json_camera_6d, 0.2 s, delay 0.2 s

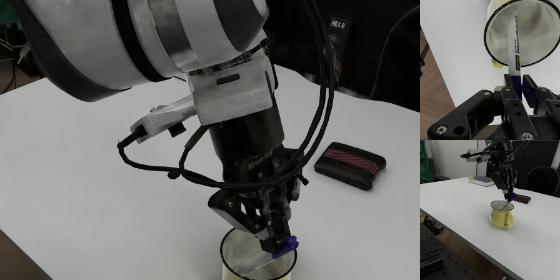R 74 111 498, 28 91 30, 71 -41 58, 15. Camera 516, 0 -82 -57
{"arm": {"position": [0.074, 0.111, 0.498], "rotation": [-0.652, -0.056, 0.757, 0.707, -0.407, 0.579], "gripper": 0.015}}

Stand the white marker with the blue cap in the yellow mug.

{"arm": {"position": [0.077, 0.124, 0.522], "rotation": [-0.655, -0.060, 0.754, 0.707, -0.403, 0.582], "gripper": 0.000}}
